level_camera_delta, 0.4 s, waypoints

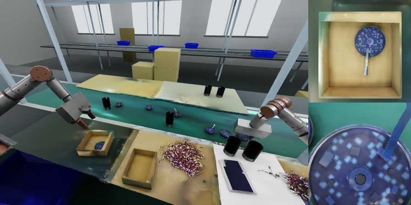R 539 569 542, 18 91 37, 91 -2 -41, 66. L -342 430 507, 42 91 -1, -5 1 -100, 71. Base. Camera 618, 0 52 85, 100 0 0

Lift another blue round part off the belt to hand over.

R494494504501499501497 L500500500500500500501 B500500500
